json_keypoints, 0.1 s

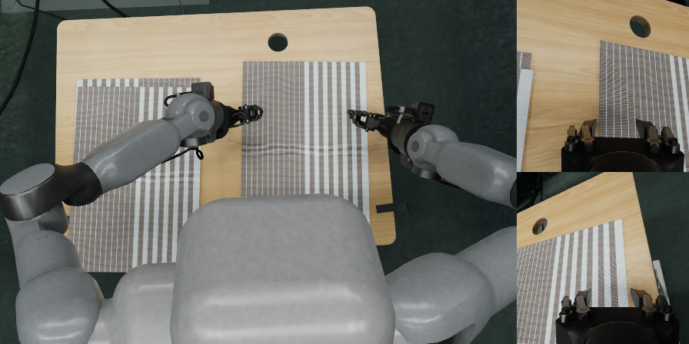R 462 -290 23, 50 33 -80, -6 -91 -41, 61. L 478 -25 23, 30 -41 -86, -6 -91 41, 60. Camera 38 -21 1502, 20 -1 -98, -5 -100 0
{"right": {"points": [402.0, -329.1, 119.3, 464.3, -253.2, 39.3, 459.2, -326.8, 6.4]}, "left": {"points": [442.1, 23.7, 126.6, 475.8, -61.4, 39.3, 480.5, 11.4, 6.8]}}

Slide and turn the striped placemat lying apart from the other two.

{"right": {"points": [402.5, -321.7, 119.3, 464.3, -245.5, 39.3, 459.5, -318.7, 6.3]}, "left": {"points": [439.3, 16.9, 125.9, 472.7, -68.2, 38.6, 477.4, 4.3, 6.0]}}
